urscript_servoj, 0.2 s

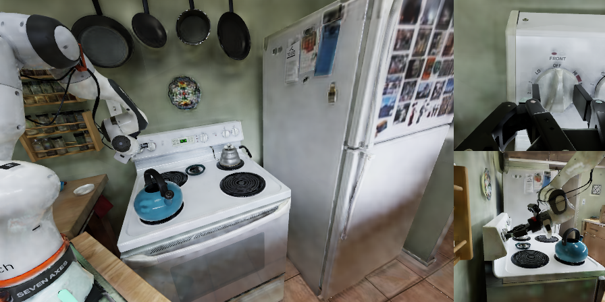R joints 22 17 14 -126 153 146 11, 532 433 188, 57 74 -36, 80 -60 0, 42. Camera 9 -543 502, 78 51 -37, 52 -85 -8
servoj([0.3785, 0.3007, 0.2487, -2.1981, 2.6713, 2.5542, 0.1944])
rq_move(133)

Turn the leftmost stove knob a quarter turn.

servoj([0.3814, 0.3009, 0.2439, -2.1980, 2.6727, 2.5554, 0.1927])
rq_move(134)
